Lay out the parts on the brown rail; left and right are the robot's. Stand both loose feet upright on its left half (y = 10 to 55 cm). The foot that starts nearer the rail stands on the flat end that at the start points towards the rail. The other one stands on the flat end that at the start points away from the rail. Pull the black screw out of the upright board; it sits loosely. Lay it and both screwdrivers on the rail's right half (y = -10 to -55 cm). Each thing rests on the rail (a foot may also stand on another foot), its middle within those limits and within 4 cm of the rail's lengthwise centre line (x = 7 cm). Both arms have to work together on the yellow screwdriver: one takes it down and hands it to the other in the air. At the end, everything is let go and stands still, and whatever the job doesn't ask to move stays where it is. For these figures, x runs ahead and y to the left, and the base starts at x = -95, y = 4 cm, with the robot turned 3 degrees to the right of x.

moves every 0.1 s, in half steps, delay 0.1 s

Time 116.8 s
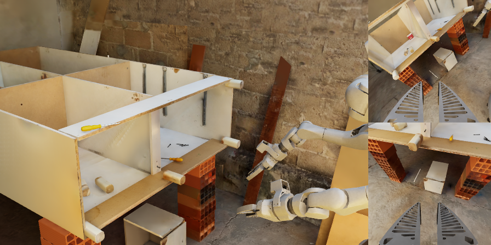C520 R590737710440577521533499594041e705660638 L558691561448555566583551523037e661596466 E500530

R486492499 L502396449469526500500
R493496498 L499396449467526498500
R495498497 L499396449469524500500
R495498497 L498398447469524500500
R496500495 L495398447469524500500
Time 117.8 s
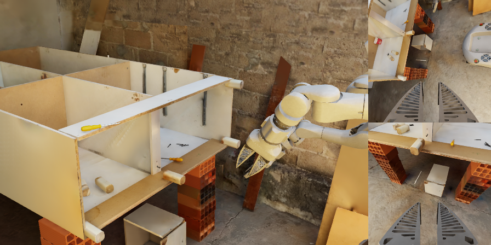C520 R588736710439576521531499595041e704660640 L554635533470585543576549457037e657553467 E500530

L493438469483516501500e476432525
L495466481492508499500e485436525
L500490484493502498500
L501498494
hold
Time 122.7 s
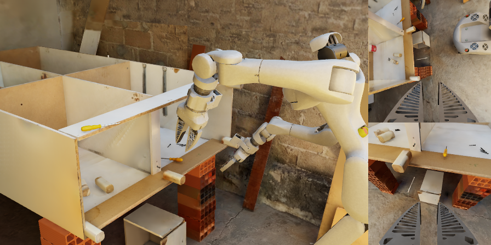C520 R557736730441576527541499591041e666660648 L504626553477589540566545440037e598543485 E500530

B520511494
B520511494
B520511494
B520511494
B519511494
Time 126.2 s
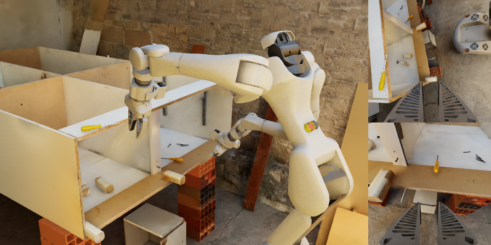C520 R532736751444576533550499586041e632660659 L460626581481589542560545433037e547543504 E500530

B519511494
B519511494
B520511494
B520511494
B520511494
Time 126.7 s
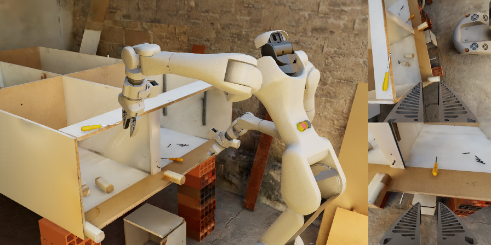C520 R529736755445576534551499586041e627660661 L455626586481589542559545433037e540543507 E500530

B519511494
B519511494
B519511494
B519511494
B519511494
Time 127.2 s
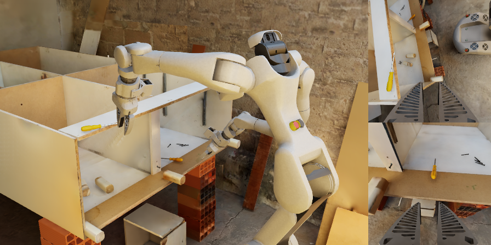C520 R525736758445576534553499585041e622660663 L449626590482589543558545432037e533543510 E500530

B519511494
B519511494
B519511494
B520511494
B520511494
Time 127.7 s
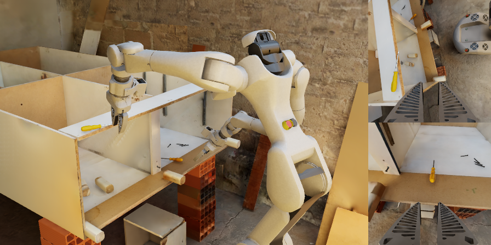C520 R522736762446576535554499584041e617660665 L443626595483589543557545431037e526543513 E500530

B520511494
B519511494
B519512494
B519512494
B519511494
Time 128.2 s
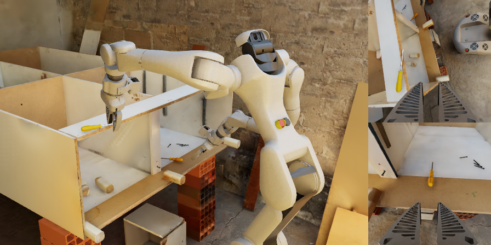C520 R518736765446576536555499583041e613660667 L437626599483589543556545430037e519543517 E500530

B519511494
B519511494
B519511493
B519511494
B519511494
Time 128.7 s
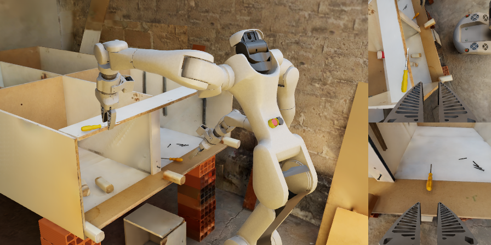C520 R515736769447576537556499583041e608660669 L431626604484589543555545429037e513543520 E500530

B520511494
B520511494
B520511494
B519512494
B519512494
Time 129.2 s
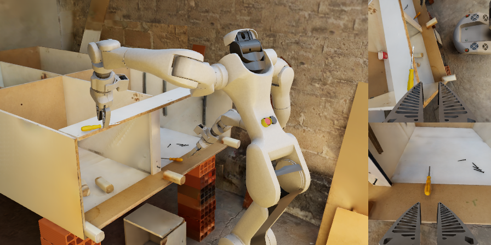C520 R512736772448576538558499582041e603660672 L426626609485589544554545428037e506543524 E500530

B519512494
B519511494
B519511494
B519511494
B519511494
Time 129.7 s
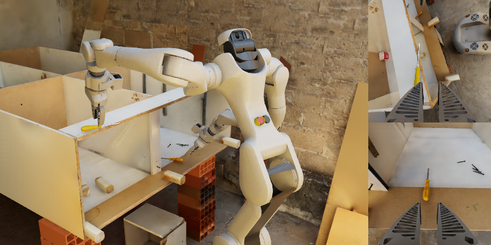C520 R509736776448576538559499581041e599660674 L420626614485589544553545428037e499543528 E500530

B519511494
B519511494
B519511494
B519511494
B519511494
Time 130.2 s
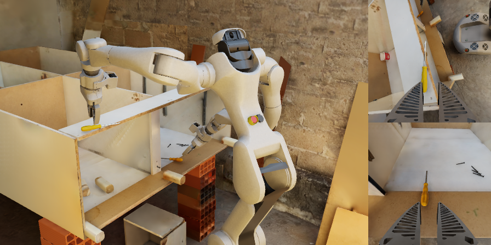C520 R506736780449576539560499580041e594660676 L415626619486589544552545427037e492543532 E500530

B519511494
B515509495
B511507497
B507505499
hold
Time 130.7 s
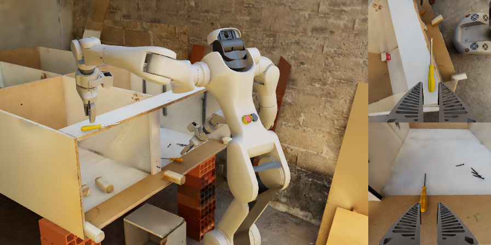C520 R503736782449576540561499579041e591660678 L411626623486589544551545426037e487543535 E500530

hold
hold
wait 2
R488510500
R478520498
R458538503498500499500
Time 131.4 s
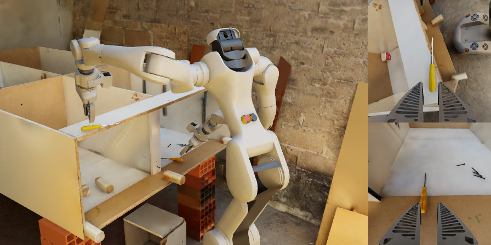C520 R501738782449577539561500579041e588659679 L410626623486589544551545426037e487543535 E500530

R448554508
R457544513
R470532514
R484516514
R490506508
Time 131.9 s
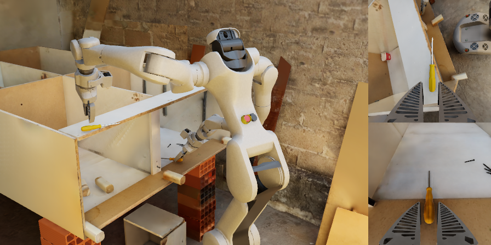C520 R493748784450577539561500579041e580658683 L410626623486589544551545426037e487543535 E500530

R495502504
hold
hold
hold
R497498501500500500460
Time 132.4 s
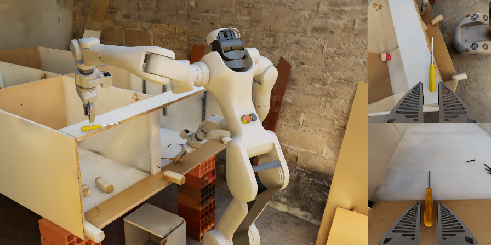C520 R493748785450577539561500579041e579658684 L410626623486589544551545426037e487543535 E500530

R497498501500500500460
R500500500500500500477
R500500500500500500477
R503494499500500500477
R503488499
R517472492503508499490
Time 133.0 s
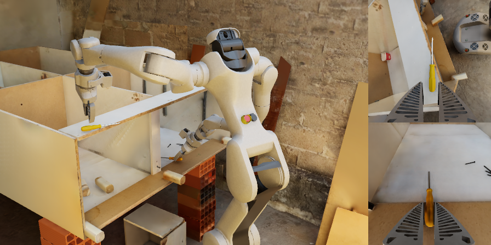C520 R491746785449576539561500579024e579658680 L410626623486589544551545426037e487543535 E500530

R530456486504516500490
R556468473507540507490
R573488465512560512490
R575512447510566513490
R571520450511566516490
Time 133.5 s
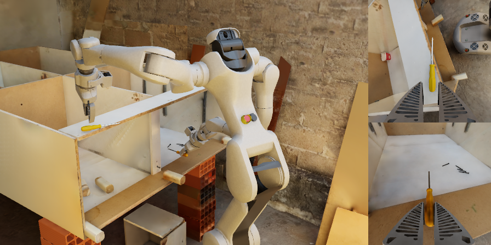C520 R505739782465568564586497551024e578659661 L410626623486589544551545426037e487543535 E500530

R552534461507548511490
R534548472502530508490
R520540491502514504490e510504506
R510532495e523512519
R507516504
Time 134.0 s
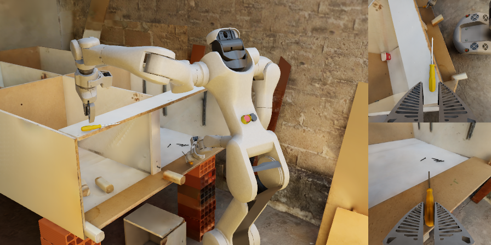C520 R513747776478564574596501528024e573656648 L410626623486589544551545426037e487543535 E500530

R503506507
hold
hold
hold
hold
R500500500499500502515
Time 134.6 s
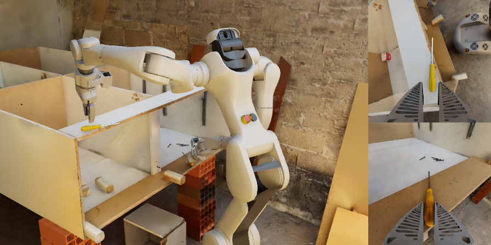C520 R513748776478564574596500528024e575657649 L410626623486589544551545426037e487543535 E500530

R500498500500500500515
R504482486500500500514
R506468471
R488462443497488501500e552502461
R466458425497478498500e564502462
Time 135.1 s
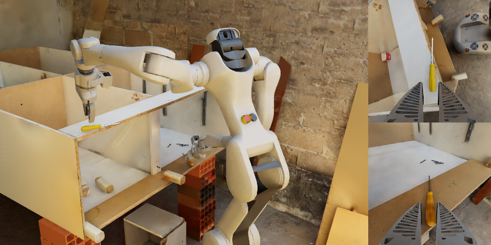C520 R510741771474563573595503531037e579657646 L410626623486589544551545426037e487543535 E500530

R444474423498466496500
R414488419496456495500
R403492421496450495500
R399488428498450496500
R405492441500456496500
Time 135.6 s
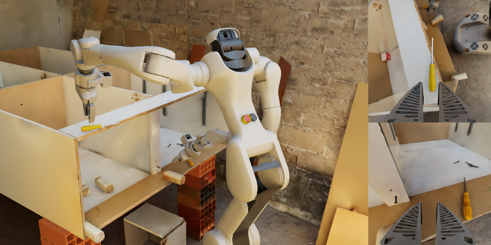C520 R487735750450565557576503564037e588658646 L410626623486589544551545426037e487543535 E500530

R407498450500458496500
R428518479499472497500
R452532510501486498500
R465528519
R472520518
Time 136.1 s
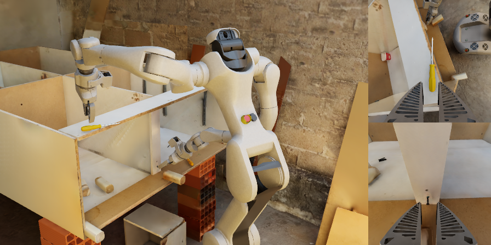C520 R471740745440567545561502579037e586660655 L410626623486589544551545426037e487543535 E500530

R484510511
R490504505
R494500501
hold
hold
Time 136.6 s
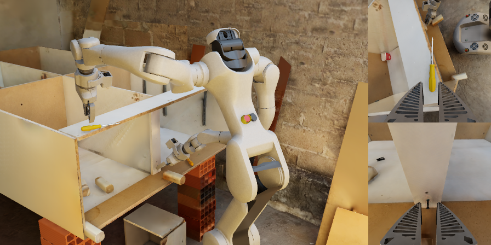C520 R469742746440566545561502579037e583660658 L410626623486589544551545426037e487543535 E500530

hold
R497498501500500500463
R497500501500500500463
R498500499500500500483
R500502500501500498494
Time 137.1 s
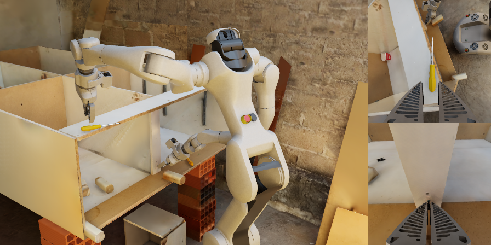C520 R468742746440566545561502579006e583660658 L410626623486589544551545426037e487543535 E500530

R503502499501500498494
R504500498500500500494
R512502491
R521502485
R534498486
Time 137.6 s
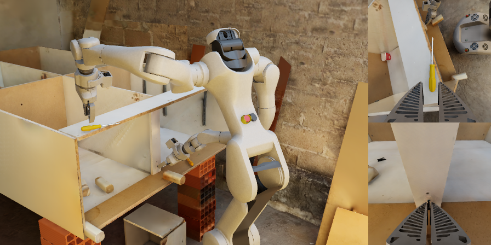C520 R469741745440566545561502579006e585660657 L410626623486589544551545426037e487543535 E500530

R542494493501500498494
R568494527
R589494562498504496494
R603506584490520489494
R605520588483532482494
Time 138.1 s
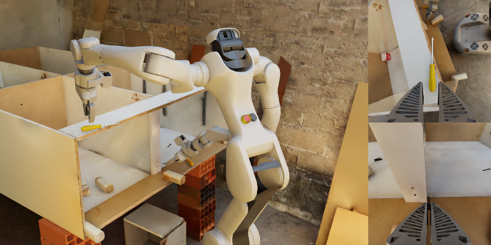C520 R486739754444568547565501576006e590660658 L410626623486589544551545426037e487543535 E500530

R583530572481534481494
R562534557482532484494
R531534526489520491494
R511528509495508497494
R505520503
